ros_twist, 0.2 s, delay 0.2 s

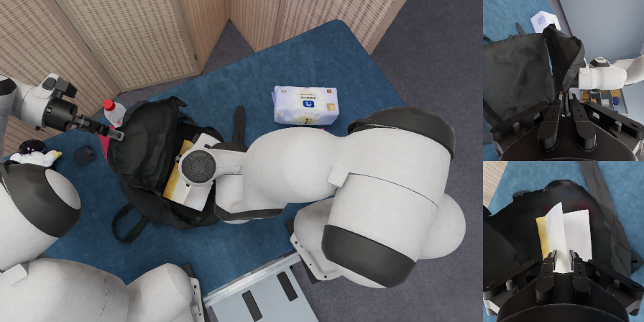R 312 36 114, 29 6 -95, -72 -65 -26, 24. L 419 189 294, -57 -74 -37, -38 -16 91, 8. Camera 26 0 1036, 26 -11 -96, -38 -92 0

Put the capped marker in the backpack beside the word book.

right_twist: {linear: {x: -0.018, y: -0.099, z: 0.199}, angular: {x: 0.00, y: 0.06, z: -0.06}}
right_gripper: {position: 0.026}
left_twist: {linear: {x: 0.000, y: 0.000, z: 0.000}, angular: {x: 0.00, y: 0.00, z: 0.00}}
left_gripper: {position: 0.000}
